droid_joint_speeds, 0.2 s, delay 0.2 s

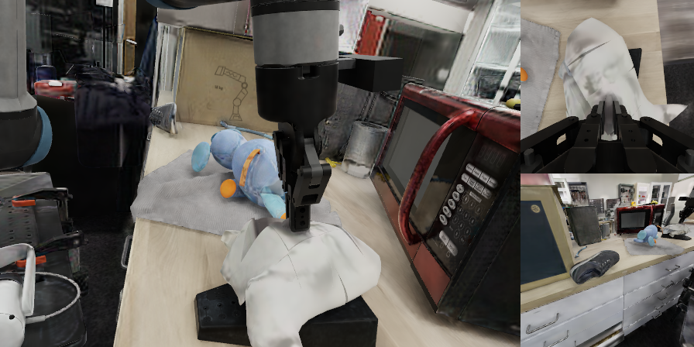R joints -224 -83 101 -119 -81 -38, 528 -278 143, 24 -3 -97, -10 -99 1, 10. Camera 379 -552 297, 31 88 -36, 95 -26 18

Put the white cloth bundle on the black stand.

[0.01, 0.02, -0.01, 0.00, 0.00, 0.01, 1.00]
